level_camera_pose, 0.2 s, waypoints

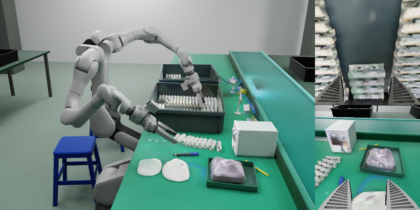R 80 651 1327, 82 57 0, 0 1 -100, 75. L 331 743 2052, 41 91 -8, 19 0 98, 100. Camera 818, 0 34 94, 100 0 0
R520663582582557500500501400075 L583686763541591492519500598100

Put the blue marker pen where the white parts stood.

R522668593577564501501500400075 L580674763541591492518500598101
